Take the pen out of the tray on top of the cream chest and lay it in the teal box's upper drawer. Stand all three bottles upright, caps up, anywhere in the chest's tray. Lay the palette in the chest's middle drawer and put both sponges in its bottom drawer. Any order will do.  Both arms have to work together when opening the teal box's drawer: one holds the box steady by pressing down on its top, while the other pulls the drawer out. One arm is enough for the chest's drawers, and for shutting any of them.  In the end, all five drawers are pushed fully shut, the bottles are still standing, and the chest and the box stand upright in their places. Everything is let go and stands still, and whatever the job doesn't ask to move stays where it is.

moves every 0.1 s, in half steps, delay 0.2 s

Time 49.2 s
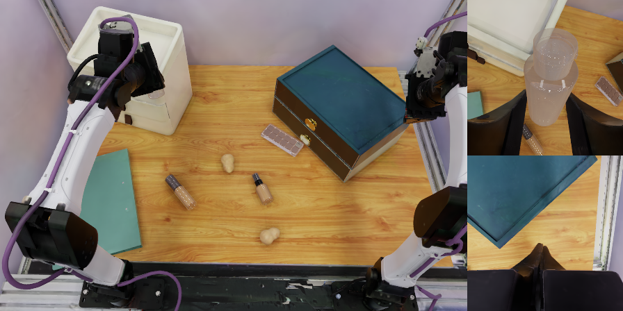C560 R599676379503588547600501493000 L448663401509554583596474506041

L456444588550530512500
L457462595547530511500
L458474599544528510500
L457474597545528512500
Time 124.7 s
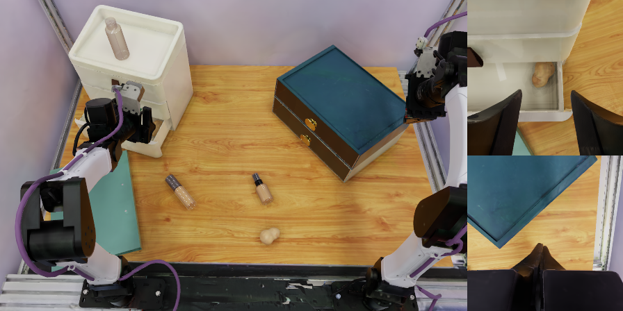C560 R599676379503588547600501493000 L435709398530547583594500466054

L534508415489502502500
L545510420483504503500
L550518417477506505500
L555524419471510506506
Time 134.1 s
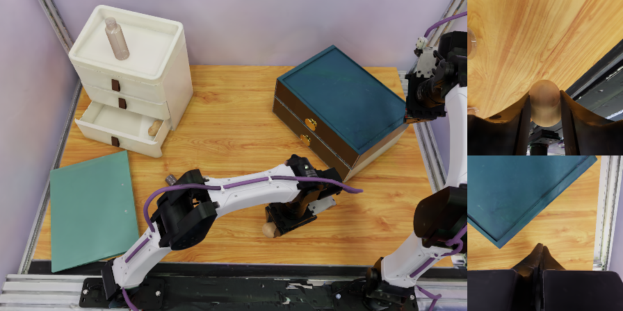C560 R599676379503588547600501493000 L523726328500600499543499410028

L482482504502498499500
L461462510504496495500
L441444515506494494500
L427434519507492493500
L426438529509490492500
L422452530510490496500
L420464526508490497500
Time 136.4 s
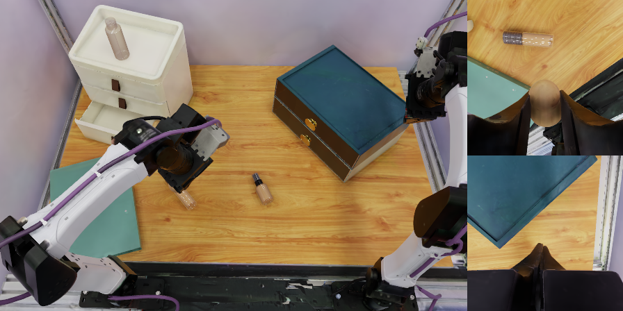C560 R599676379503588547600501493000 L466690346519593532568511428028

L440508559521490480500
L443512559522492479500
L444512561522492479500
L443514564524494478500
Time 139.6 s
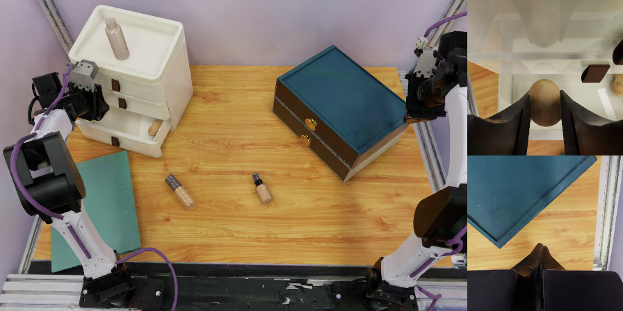C560 R599676379503588547600501493000 L401712419528553580595499468028

L501554513506500499500
L504562507
L503556505
L507550503
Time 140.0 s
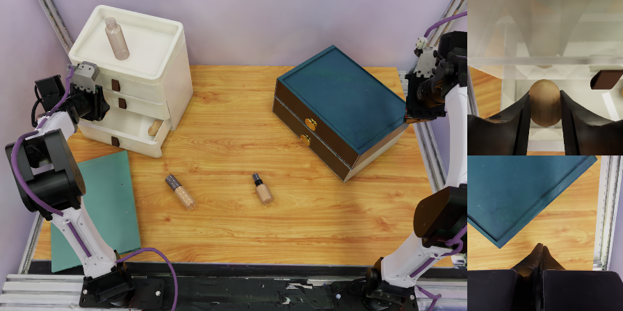C560 R599676379503588547600501493000 L400715421527551582595502468028

L506544501
L506546501
L506552499
L507552500
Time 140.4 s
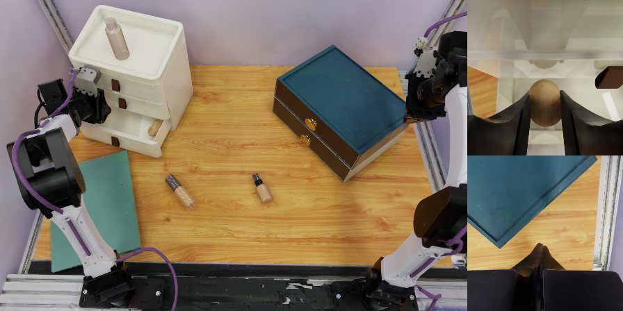C560 R599676379503588547600501493000 L400718421527551582595502468028

L506546499
L507540500
L506534501
L506532501
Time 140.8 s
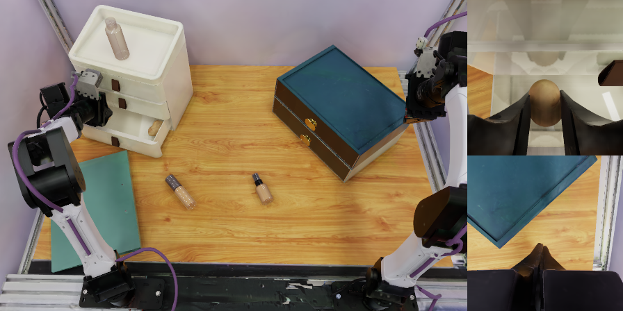C560 R599676379503588547600501493000 L400720420527551582595502468028

L507532500
L506534499
L507530500
L506518501
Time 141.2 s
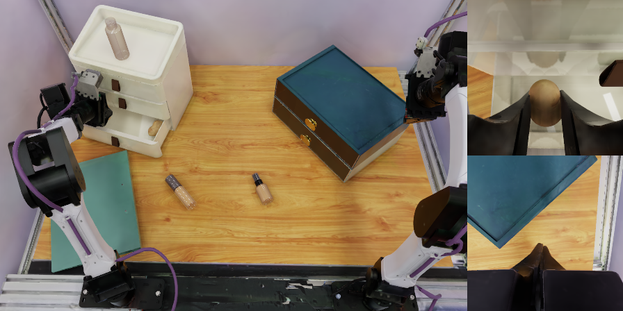C560 R599676379503588547600501493000 L400721420527551582595502468028

L503500505
L501488506
L502490503
L503494501
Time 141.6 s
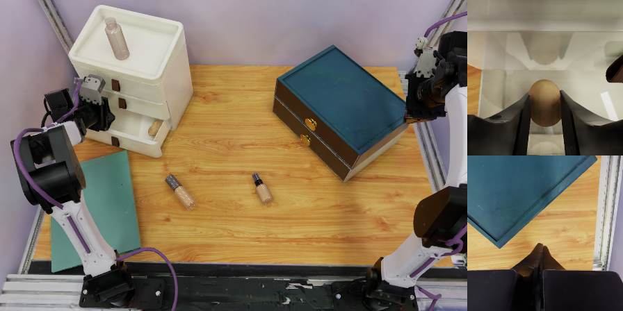C560 R599676379503588547600501493000 L401726420527551582595500469028

L504496500
L502496499
L502496499
L502496499
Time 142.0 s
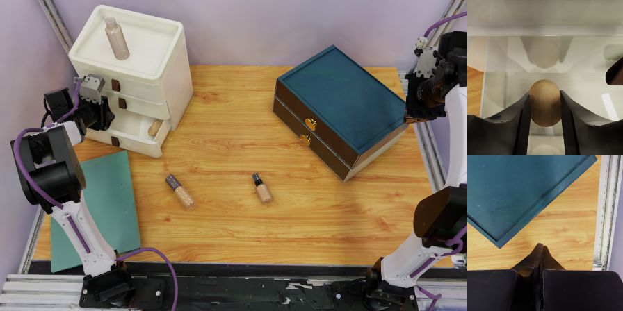C560 R599676379503588547600501493000 L401725421527550582595501468028

hold
hold
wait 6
L500496500500500500523
L500498500500500500523
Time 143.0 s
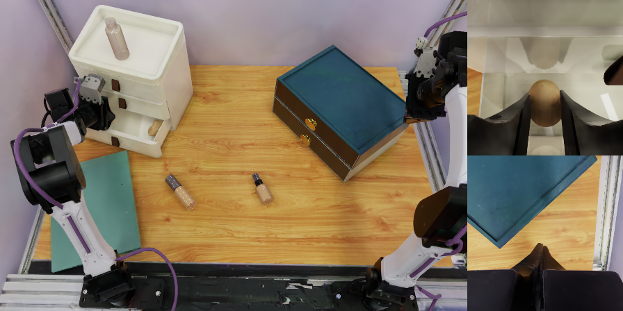C560 R599676379503588547600501493000 L401725421528550582595500468028

L500498500500500500518
hold
hold
hold
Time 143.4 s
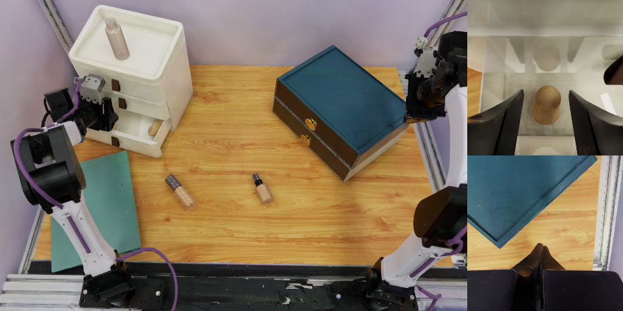C560 R599676379503588547600501493000 L401725420528550582595500468050

L498496501
L501470494
L503446489
L502418485
L499400487504500500500
L488410472512498497500
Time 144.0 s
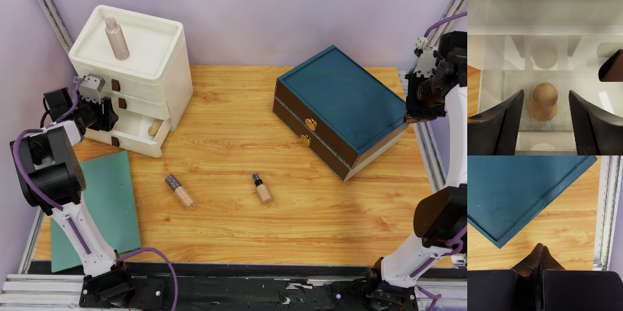C560 R599676379503588547600501493000 L402723419528551581595499468050

L475426456515498493500
L467450436518498491500
L457468423520496490500
L456480421524498490506
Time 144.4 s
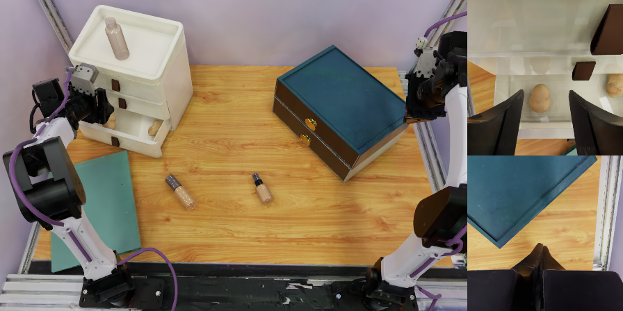C560 R599676379503588547600501493000 L402708415529546584594501467050

L465482425528500492506
L482500433530502495506
L495516442529504498500
L511536460523504500500
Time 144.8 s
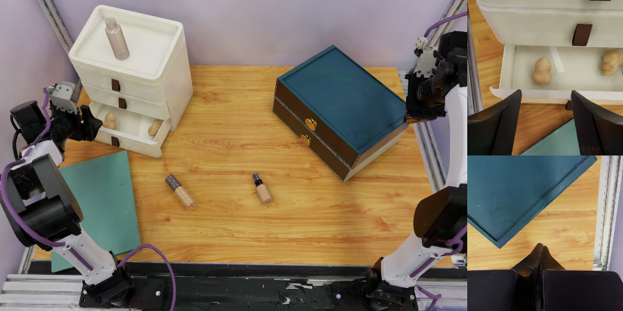C560 R599676379503588547600501493000 L397707401529538588595497470055

L517548475518502503500
L520554487515500505500
L522566494512498504500
L524580497508498502500
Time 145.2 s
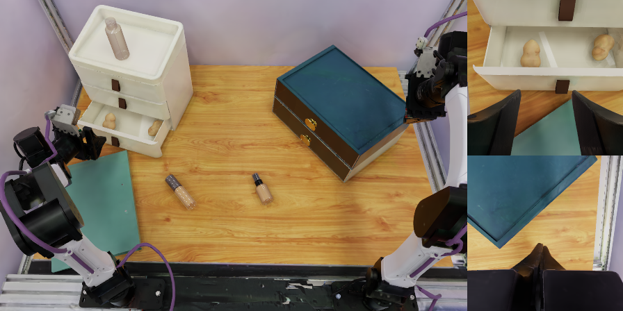C560 R599676379503588547600501493000 L400714393531530590595498468056

L529586501506498501500
L524560523507496503500
L516536544508492505500
L510512569508492505500
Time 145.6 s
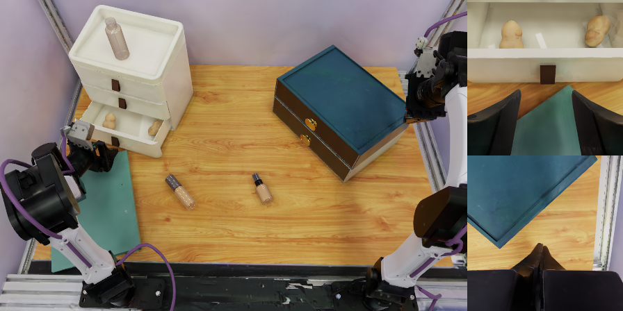C560 R599676379503588547600501493000 L406726391534529590594497465056

L506502581508490505500
L501496596508488505500
L500498594505488504500
L493500572504488502500
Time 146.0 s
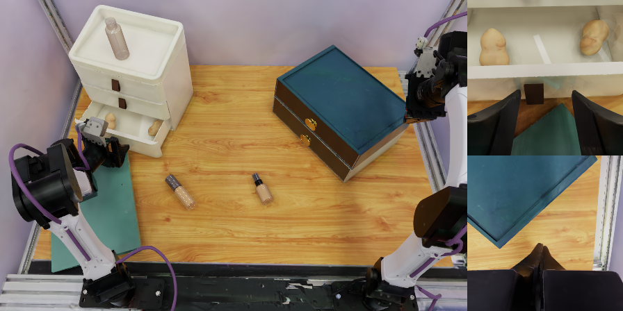C560 R599676379503588547600501493000 L412729398535528589593498464056

L491502565501488502500
L492510555500488500500
L494516555498490501500
L495520545497490499500
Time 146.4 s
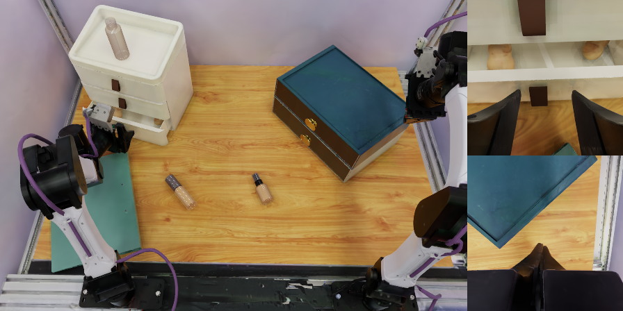C560 R599676379503588547600501493000 L414726409534525591594501465056

L495520538496490500500
L492520533496490500500
L491520531496492500500
L490520525497492499500
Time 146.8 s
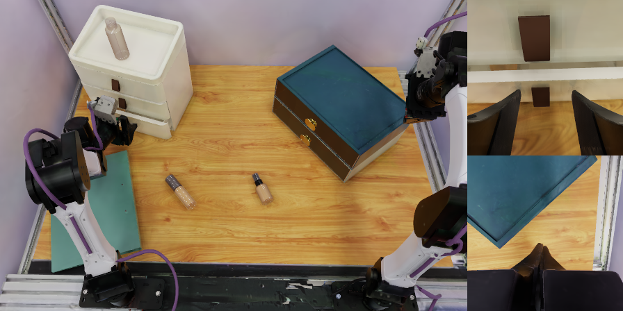C560 R599676379503588547600501493000 L415726415533525591594501465056

L489520523497492499500
L490520522497492499500
L492518529497492499500
L492518529497492499500
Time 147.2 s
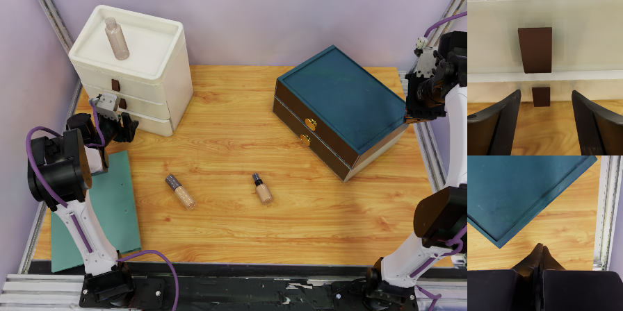C560 R599676379503588547600501493000 L416726417533525591594501466056

L491518524497492499500
L490518518497492499500
L487518513497494499500
L487518513498494501500
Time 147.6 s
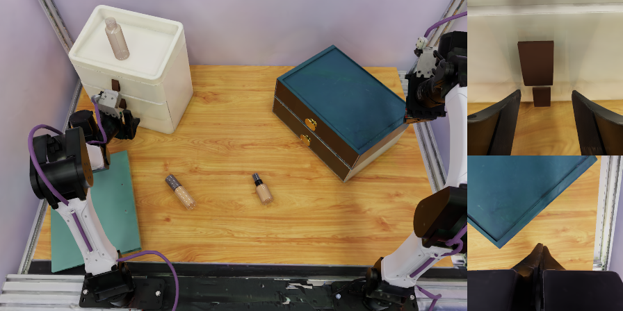C560 R599676379503588547600501493000 L417726419533525591594501466056

L489518512498494501500
L487520510498494501500
L489516509498494501500
L493508507
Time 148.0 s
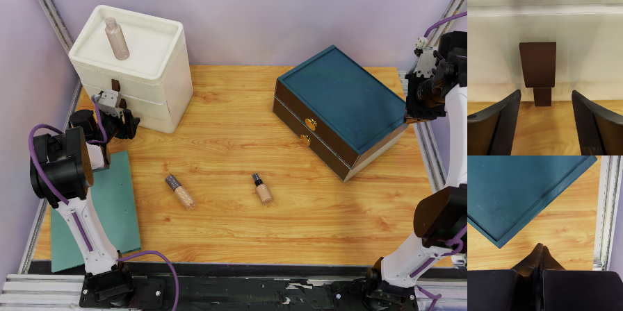C560 R599676379503588547600501493000 L416727420532526591594500466056

L494498506
L498494504
L498494504
L498494504
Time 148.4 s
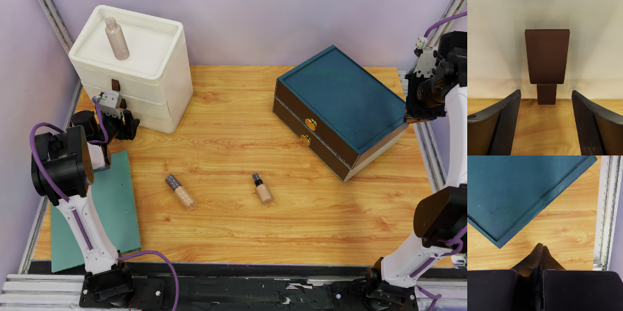C560 R599676379503588547600501493000 L415729421531527591595500468056

L498494504
L499494503
L499494503
L499494503
L499494503
L499494503
L499494503
L492488479
L486484455500498500500
L489480429489492497500
L499478407476488496500
L507480409465482493500
L516496412453478489500
L527528410441476485500
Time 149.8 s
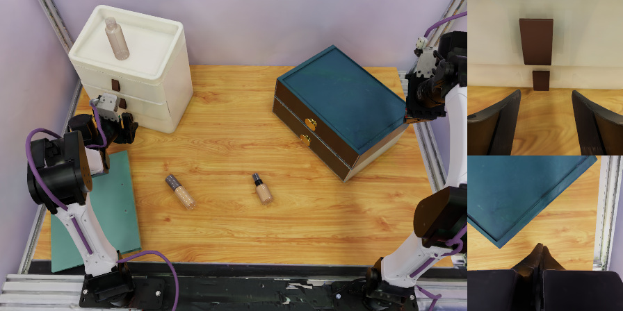C560 R599676379503588547600501493000 L415725414528529592596500471056

L540554405430474482500
L544564400426474483500
L538558399426472483500
L531544403429470485500
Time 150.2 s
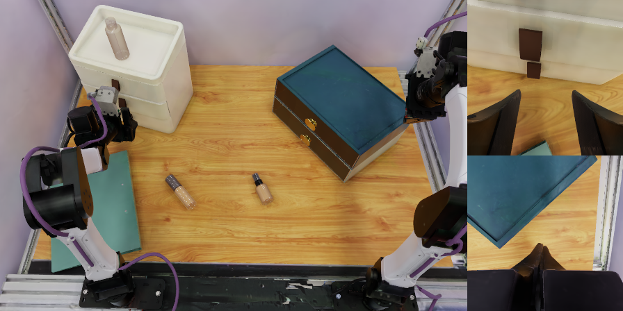C560 R599676379503588547600501493000 L419719408520542589598492482056

L529530409433470487500
L532524407435470486500
L534522403435470486500
L536524398433470487500
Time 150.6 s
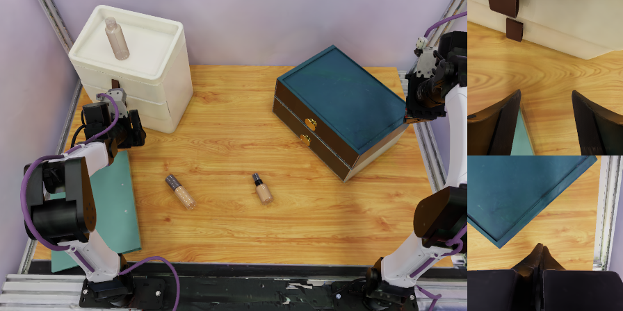C560 R599676379503588547600501493000 L425723400513563577599483497056

L537522397433470487500
L541518395433470487500
L541518392432470488500
L544520388432470488500
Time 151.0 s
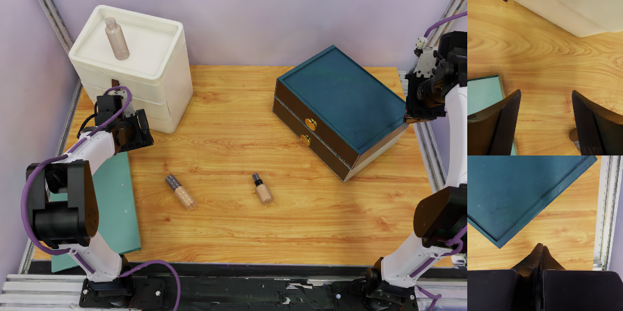C560 R599676379503588547600501493000 L431722393508579561597479514056

L544524385430472489500
L546532380425472490500
L546532377424472491500
L551526377424470491500
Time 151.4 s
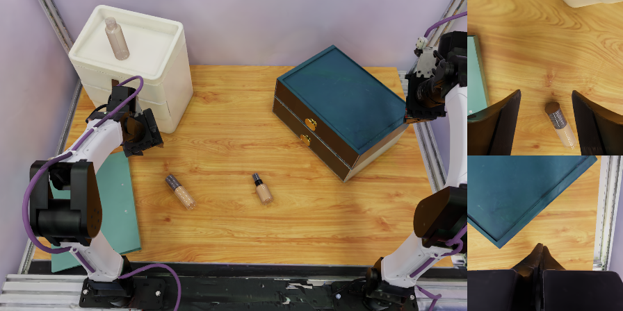C560 R599676379503588547600501493000 L439721386508589545593477530056

L552518376425470490500
L550514380429472492500
L544510385432474493500
L538508394439478493500
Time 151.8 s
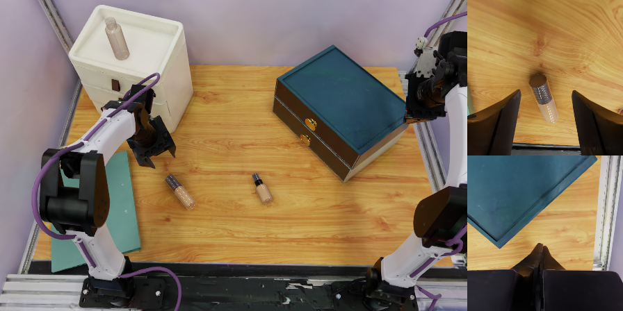C560 R599676379503588547600501493000 L448722377509597522587482546056

L524504410450484496500
L518502416455486495500
L517500421457488496500
L516500424460490496500
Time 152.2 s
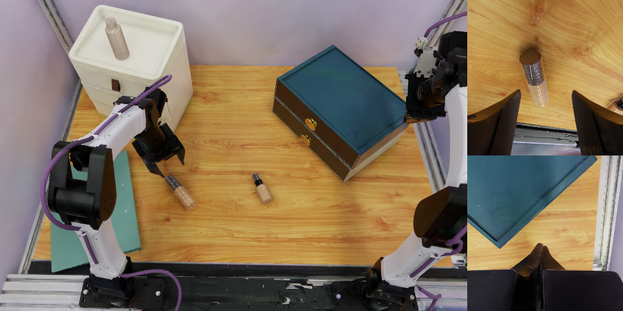C560 R599676379503588547600501493000 L454723371510599508582487556057

L517500426460492496500
L514500428463494497500
L513498431463494497500
L511498430463494497500
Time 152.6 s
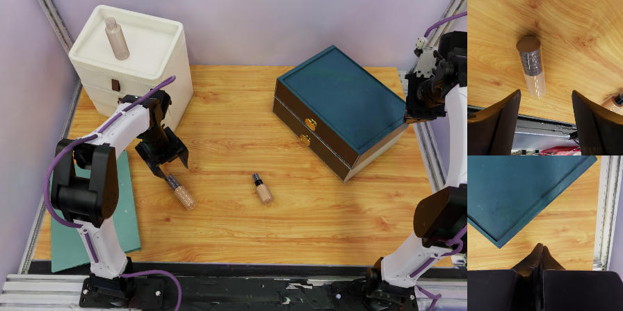C560 R599676379503588547600501493000 L457723368512599501579490560057

L509498431466494498500
L505498436468496498500
L501498438471498499500
L498498440471498499500
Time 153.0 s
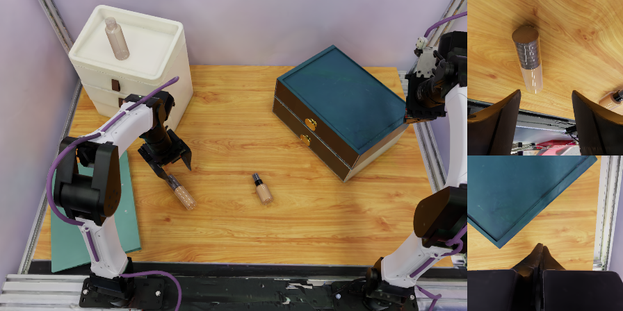C560 R599676379503588547600501493000 L459723367513599497577492563057

L496498441471498499500
L495498442472500501500
L495498442472500501500
L495500447475500501500
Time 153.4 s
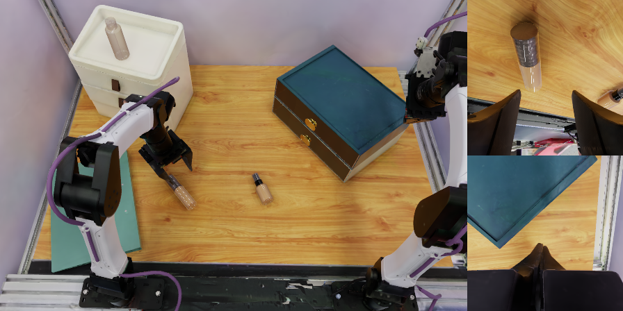C560 R599676379503588547600501493000 L460723366514599496577492563057

L495498454479500501500
L494498464484500501500
L494500471487500501500
L495502480491500501500
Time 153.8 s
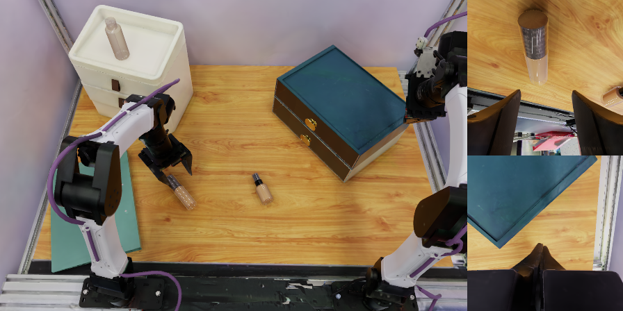C560 R599676379503588547600501493000 L460723362515598489577496564057

L495504489
L496504493
L496504498
L497504499
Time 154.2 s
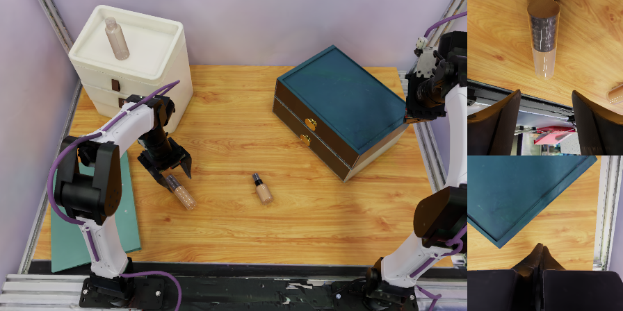C560 R599676379503588547600501493000 L460722359514598485577499564057

hold
hold
L499500506
L500500504
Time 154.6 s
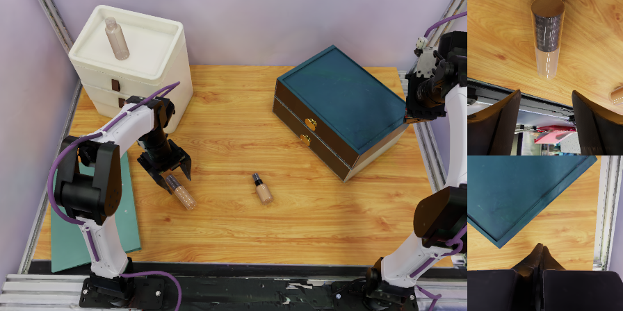C560 R599676379503588547600501493000 L460723358514598483577500564057

L500500504
L500500504
L500500504
L500500504
L503520505
L504542507503502501500
L506564506
L505576504
L506568506
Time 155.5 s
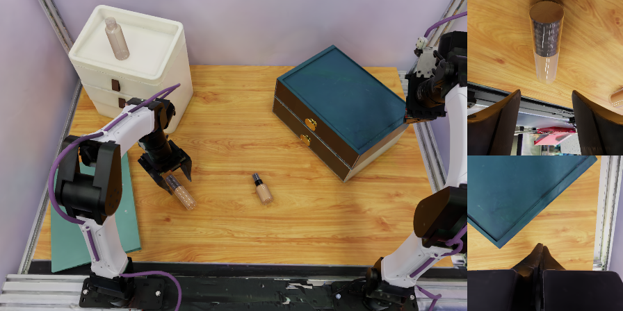C560 R599676379503588547600501493000 L460726359514598484577499564057

L506554506
L506538506507502500500
L507532503504502500500
L507522503
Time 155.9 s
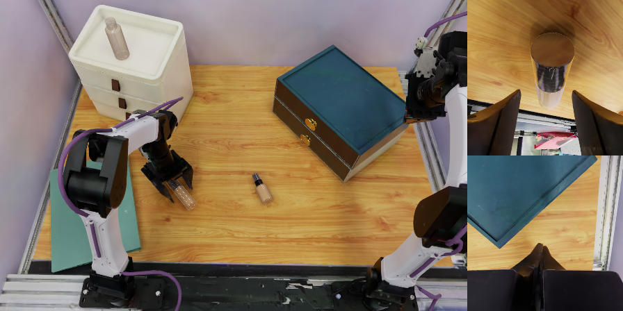C560 R599676379503588547600501493000 L459736358514597483577500564057

L507514503
L506506501503502501494
L506502499503502501494
L506502499501502502488
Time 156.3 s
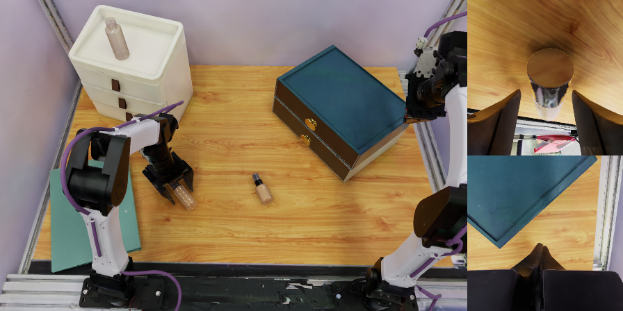C560 R599676379503588547600501493000 L460739358514598484577500564056

L506500499501502502488
L504498500501502502488
L501498502501500502488
L498498504501500502488
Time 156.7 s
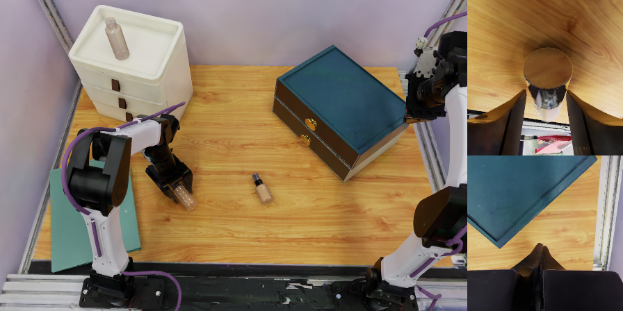C560 R599676379503588547600501493000 L460739357514598483578500563042

L498500504501500502488
L498498504503500501488
L498498504502500499494
L499498503502500499494
